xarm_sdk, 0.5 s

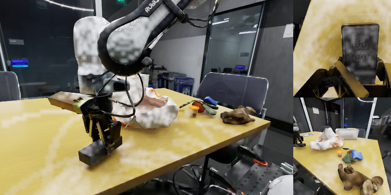R 406 420 35, -5 -3 -100, 94 34 -6, 49. Camera 29 545 296, 78 -57 -26, -59 -81 4
arm.set_servo_cartesian([405.8, 420.3, 34.5, -176.8, 0.4, 109.7])
arm.set_gripper_position(505)

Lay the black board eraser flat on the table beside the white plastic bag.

arm.set_servo_cartesian([413.2, 423.5, 15.7, -178.6, 1.1, 108.9])
arm.set_gripper_position(93)
